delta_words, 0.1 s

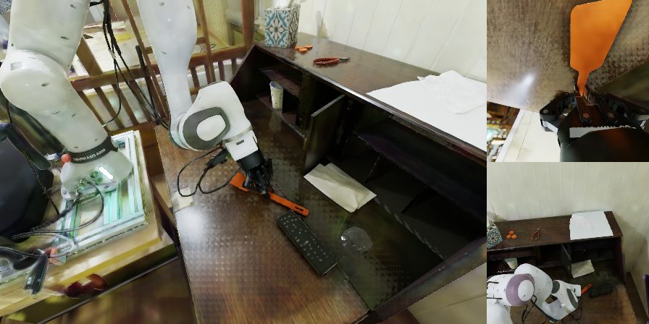R 34 504 362, 36 88 -31, 55 7 83, 18. Camera 523, -6 71 70, 100 8 0

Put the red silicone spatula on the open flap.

R right 14 up 1 away 7 tipaway 2 cw 1 tipright 3 close 18
